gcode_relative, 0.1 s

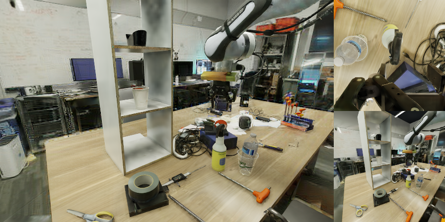R 543 -203 339, 1 -7 -100, 93 37 -2, 60. Camera 78 430 551, 78 -55 -29, -57 -82 -1

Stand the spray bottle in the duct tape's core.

G91 G1 X0.7 Y0.2 Z0.3 A-0.2 B-0.1 C0.0 S60.0
